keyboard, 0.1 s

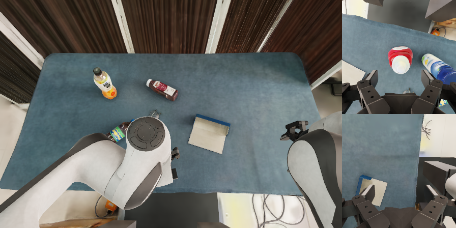R 338 556 108, -1 100 -1, 0 -1 -100, 85. L -42 662 107, 1 100 1, -98 1 -22, 75. Camera 863, 0 92 39, 100 0 0

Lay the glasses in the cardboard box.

L> a2 f6 w10 e2
